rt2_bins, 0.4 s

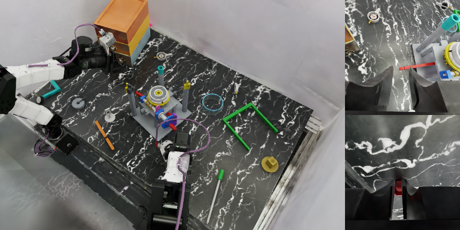R 154 -224 22, 5 17 -98, 95 -31 0, 13. L 358 228 174, 84 -38 -39, -29 -92 28, 30. Camera -167 -423 1105, 42 31 -85, 60 -80 1

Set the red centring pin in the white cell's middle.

0 128 128 139 129 128 128 254 128 128 128 128 128 128 170
